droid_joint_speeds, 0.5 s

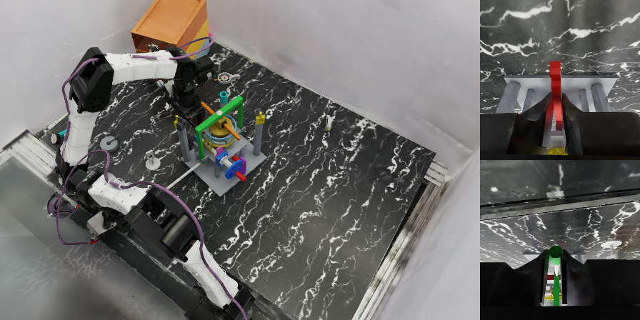R joints 93 121 92 -64 16 -78, 69 80 63, 28 -4 -96, 16 99 0, 16. L joints -18 120 95 -66 0 -101, 370 144 69, 1 1 -100, 99 -14 1, 10. Camera -167 -423 1105, 42 31 -85, 60 -80 1

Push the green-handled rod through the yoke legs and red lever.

[-0.04, 0.01, 0.01, -0.01, 0.01, -0.03, 1.00, 0.00, 0.00, 0.00, 0.00, 0.00, 0.00, 1.00]
